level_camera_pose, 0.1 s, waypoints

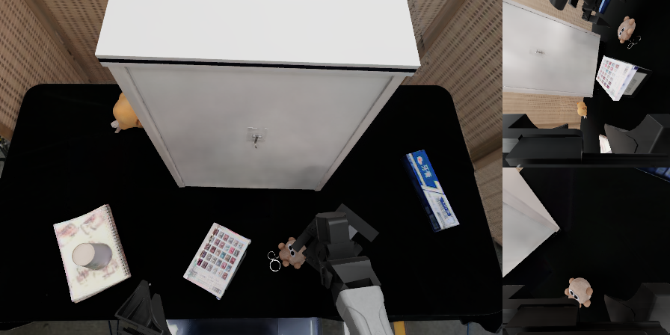R 167 814 94, 10 92 39, 78 17 -60, 74. L -191 715 3, 36 26 90, 12 94 -32, 74. Camera 906, 2 93 36, 100 -3 0
R542703273510592539578517440074 L452679251536526590512594468074

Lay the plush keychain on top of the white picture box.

R540703273512590541572521433074 L446681251541541582505588453074
